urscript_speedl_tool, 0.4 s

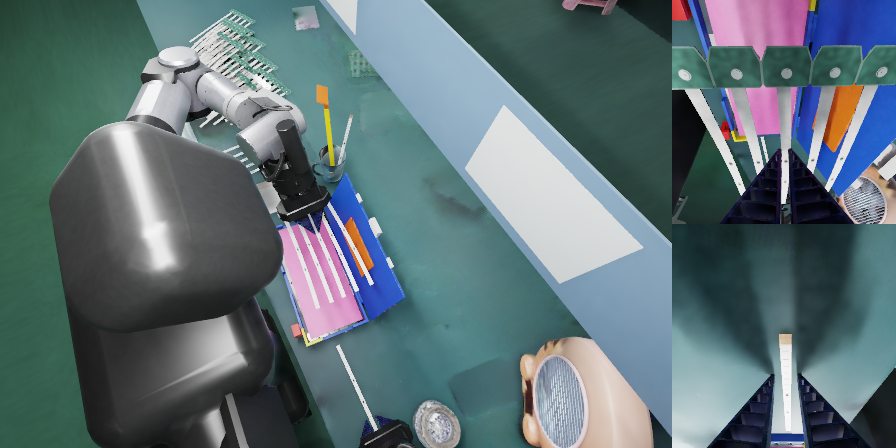R 91 956 -97, -13 95 28, -90 0 -43, 25. L -51 746 332, 21 95 -24, 90 -10 42, 9. Camera 969, 0 91 42, 100 0 0

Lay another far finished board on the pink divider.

speedl(in_tool([0.000, 0.000, 0.000, 0.00, 0.00, 0.00]), a=5) # right
rq_move(190) # right
speedl(in_tool([0.069, -0.045, 0.115, 0.07, 0.01, 0.05]), a=5) # left
rq_move(255) # left
